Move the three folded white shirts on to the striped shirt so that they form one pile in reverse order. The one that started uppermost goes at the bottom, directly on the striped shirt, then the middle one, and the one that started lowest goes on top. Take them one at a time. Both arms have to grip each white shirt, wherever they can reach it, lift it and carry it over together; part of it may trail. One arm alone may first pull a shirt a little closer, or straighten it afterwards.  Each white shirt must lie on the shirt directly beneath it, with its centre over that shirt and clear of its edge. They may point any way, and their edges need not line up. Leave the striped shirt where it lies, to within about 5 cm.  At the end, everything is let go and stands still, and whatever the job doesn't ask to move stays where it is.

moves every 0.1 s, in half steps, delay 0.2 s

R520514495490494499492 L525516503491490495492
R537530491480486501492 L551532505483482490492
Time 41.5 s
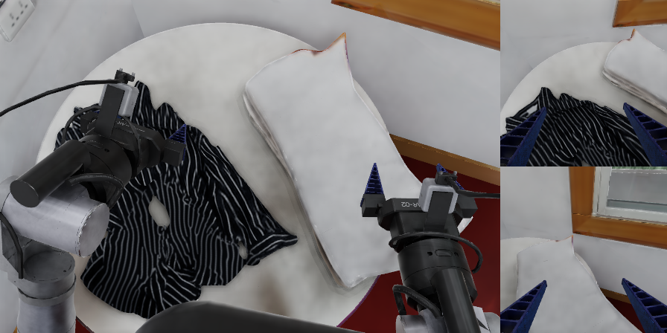C570 R563670315502530596600498499104e565658184 L459668336528557577594502465103e426665234

R541524492481490497495 L559528502484488490495e518498528
R541526492481490497491 L553528503486486490491e506496529
R541532490478486499491 L555536506483482490491
R545524492481490497495 L555530503484488490495
R541524492482490498490 L553528503485486492491e519492534
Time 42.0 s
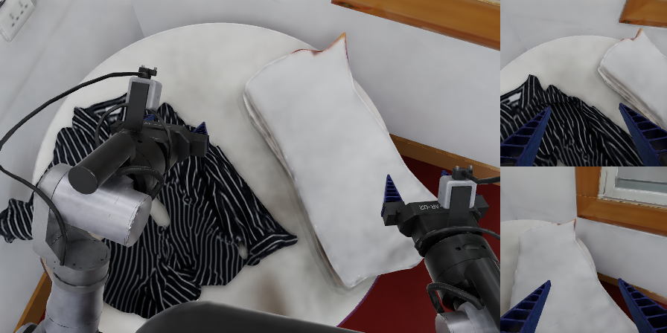C570 R570677312492544589600499510091e582650186 L469675337521564573598490480090e432665239

R543532490478486499491 L555534505483480490491e518490540
R544524494481490497495 L551528505487488494495
R542526494482490498491 L551530503485488492491
R543534490478486499491 L555536505480482489491e529484536
R543526492482490498495 L549530503484486490495e511484539
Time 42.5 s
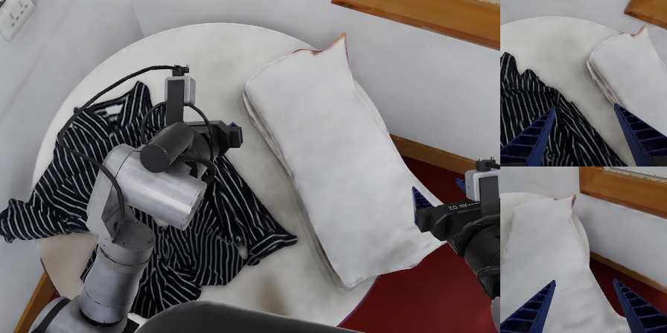C570 R580684310483559579598501520078e598637191 L482683338517572567598480497078e441663247

R539526491480490499490 L547530506485486494491
R543534488476486499491 L555536505481482491491
R542526494482490498495 L551528501485486492495e514480541
R539526493482490498491 L545528504485486494491e511478539
R537530489480488501491 L547530506485484492491
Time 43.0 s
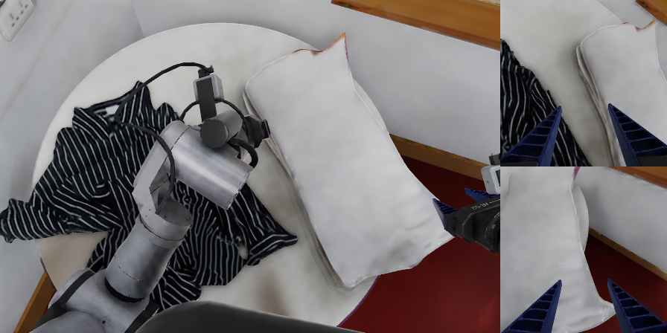C570 R590691307475573564595505531063e605627200 L495691339515580557594471516063e448659255

R539524493482492500494 L547528504487486492495
R524514497490496499500 L526518500491494495500
R518512498492496499491 L523514503494494497491e498482529
R515514494490494499491 L525514503493492495491e498480531
R516514496490494501495 L521512505494494499495
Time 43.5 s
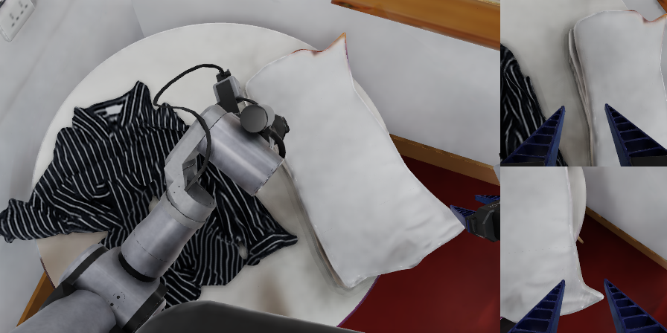C570 R597697305470581551592510538053e606626208 L505697340514585550590467530053e452654262

R512510498492496501500 L517512504494494499500
R512510498494498501500 L516508502495496497500
R508508499494498501500 L512508500495496497500e487484526
R508508497494498501500 L512506500495496497500e482480531
R506506499 L505504505
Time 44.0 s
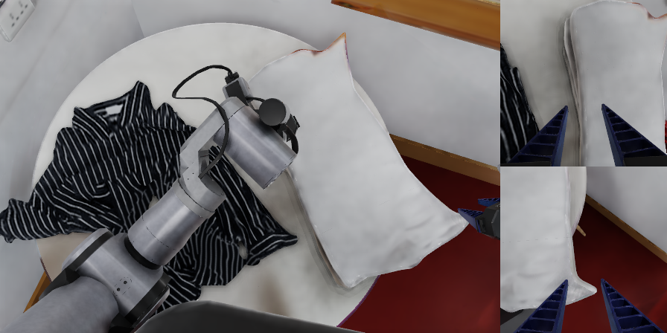C570 R601700304468584544590513541046e606626214 L510700340514588546587466537047e453651266

R506506497496498501500 L510506503498498500500
R504506497496496501500 L510508503498496498500
L508502501e490486517
Le486488518
L497498505
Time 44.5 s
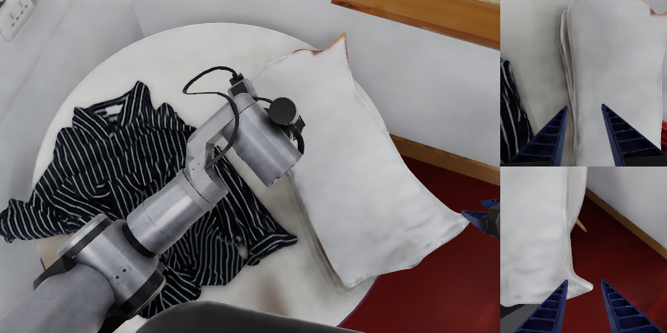C570 R603701304467585541589514543046e606626217 L513701341515589544585466540047e452648270

hold
hold
hold
hold
hold
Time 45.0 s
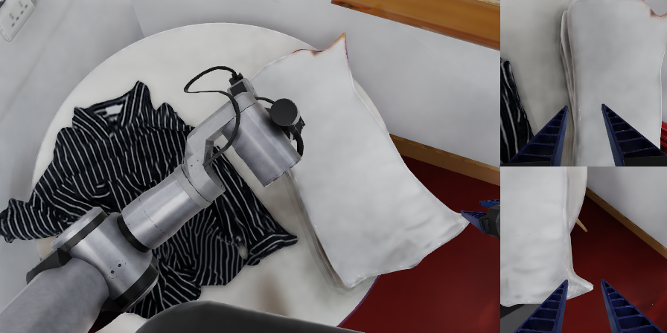C570 R603701304467585540589514543046e605626217 L512701341514588545585466540047e450647272

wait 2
R501530496 L497530496
R503560492498500500500 L495560491
R503546490 L490552487
R503532495 L495540491e487494512
R504536501 L500540498e486490516
R502532500 L492534499
R502516500 L498518498
